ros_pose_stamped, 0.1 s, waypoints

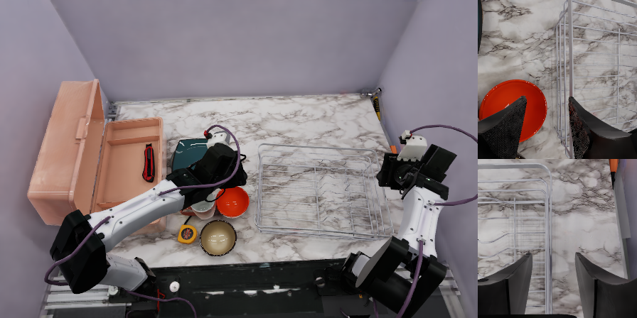R 275 -444 154, 75 -7 -65, -11 -99 -1, 48. L 286 21 169, 69 -38 -62, -13 -90 41, 48. Camera -154 17 924, 55 -1 -84, -3 -100 -1
right_pose: {position: {x: 0.2750, y: -0.4436, z: 0.1536}, orientation: {x: 0.908, y: -0.050, z: 0.416, w: 0.018}}
right_gripper: {position: 0.0485}
left_pose: {position: {x: 0.2863, y: 0.0208, z: 0.1688}, orientation: {x: 0.900, y: 0.018, z: 0.377, w: 0.219}}
left_gripper: {position: 0.0484}

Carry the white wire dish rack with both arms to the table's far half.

right_pose: {position: {x: 0.2743, y: -0.4431, z: 0.1528}, orientation: {x: 0.908, y: -0.051, z: 0.415, w: 0.020}}
right_gripper: {position: 0.0476}
left_pose: {position: {x: 0.2856, y: 0.0045, z: 0.1645}, orientation: {x: 0.894, y: 0.043, z: 0.385, w: 0.223}}
left_gripper: {position: 0.0476}
